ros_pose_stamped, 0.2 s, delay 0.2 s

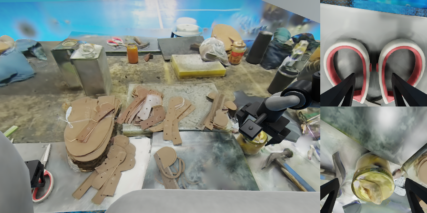R 375 -248 114, 0 -1 -100, 79 61 0, 89. L 238 456 10, 1 0 -100, -19 98 0, 49. Base. Camera 66 60 542, 71 0 -71, 1 -100 1
right_pose: {position: {x: 0.3751, y: -0.2482, z: 0.1140}, orientation: {x: 0.441, y: 0.898, z: -0.003, w: 0.001}}
right_gripper: {position: 0.0895}
left_pose: {position: {x: 0.2382, y: 0.4565, z: 0.0098}, orientation: {x: -0.096, y: 0.995, z: -0.002, w: 0.005}}
left_gripper: {position: 0.0489}
base: {forward: 0.0000, left: 0.0000, turn_left: 0.000}

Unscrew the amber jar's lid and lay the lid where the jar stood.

right_pose: {position: {x: 0.3749, y: -0.2484, z: 0.1140}, orientation: {x: 0.441, y: 0.898, z: -0.003, w: 0.000}}
right_gripper: {position: 0.0894}
left_pose: {position: {x: 0.2360, y: 0.4558, z: 0.0089}, orientation: {x: -0.094, y: 0.996, z: -0.003, w: 0.001}}
left_gripper: {position: 0.0505}
